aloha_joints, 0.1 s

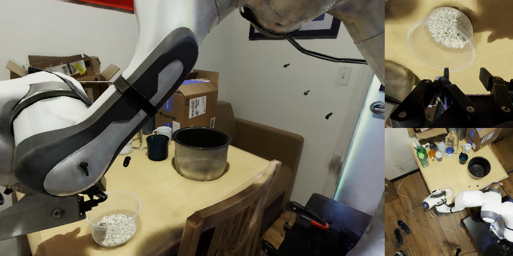R joints 26 43 21 -92 -55 109 109, 565 334 121, 31 -54 -78, 63 73 -25, 52. Camera 112 493 456, 62 -72 -33, -74 -67 6
[0.450, 0.744, 0.368, -1.607, -0.969, 1.898, 1.901, 0.61]

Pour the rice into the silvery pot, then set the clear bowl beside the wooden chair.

[0.482, 0.792, 0.350, -1.532, -0.977, 1.844, 1.912, 0.60]
